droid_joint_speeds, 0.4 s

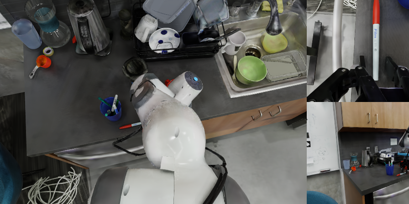R joints -9 -2 -10 -153 35 136 40, 369 -45 18, -2 44 -90, 100 5 0, 38. Camera 99 -11 932, 36 -8 -93, -20 -98 1

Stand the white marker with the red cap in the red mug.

[0.01, 0.00, -0.01, 0.00, 0.00, 0.00, 0.01, 0.57]
